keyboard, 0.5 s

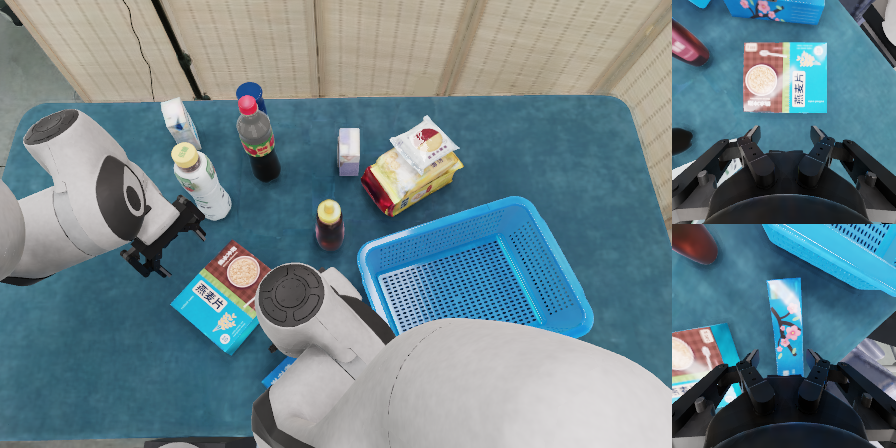R -52 775 103, -1 100 -2, 67 -1 -75, 73. L -279 759 258, 19 97 -16, -61 -1 -79, 78. Camera 851, 0 92 38, 100 0 0

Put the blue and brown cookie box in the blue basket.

R> a31 r19 w15 i1 e28 j3 L> r6 x1
